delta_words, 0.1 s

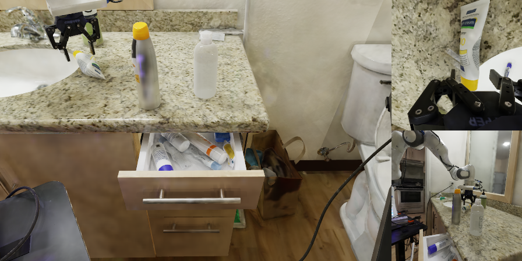R -338 350 748, 0 100 -1, -80 0 -60, 70. Camera 386, 0 65 76, 100 0 0

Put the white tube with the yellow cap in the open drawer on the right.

R down 15 away 6 tipaway 0 open 1
